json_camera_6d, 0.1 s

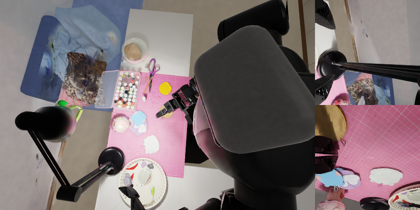R 0 68 862, -58 48 66, -64 24 -73, 0. L -176 374 583, -76 -18 62, 36 -92 18, 92. Camera 882, 0 -19 -98
{"right": {"position": [0.000, 0.068, 0.862], "rotation": [0.505, 0.847, -0.167, -0.641, 0.238, -0.730], "gripper": 0.000}, "left": {"position": [-0.176, 0.374, 0.583], "rotation": [-0.539, -0.359, -0.762, 0.360, -0.916, 0.177], "gripper": 0.092}}

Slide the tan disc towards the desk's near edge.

{"right": {"position": [-0.001, 0.068, 0.866], "rotation": [0.502, 0.848, -0.169, -0.641, 0.233, -0.731], "gripper": 0.000}, "left": {"position": [-0.176, 0.374, 0.583], "rotation": [-0.539, -0.359, -0.762, 0.360, -0.916, 0.177], "gripper": 0.092}}
